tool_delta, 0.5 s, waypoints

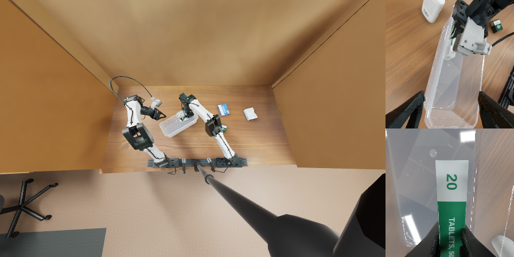R -49 875 409, -17 98 -7, -54 -3 84, 19. L -224 736 357, 67 73 13, 63 -47 -62, 62. Camera 922, 0 95 32, 100 0 0

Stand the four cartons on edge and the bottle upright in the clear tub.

R502500488498500500513 L500508508500501505499
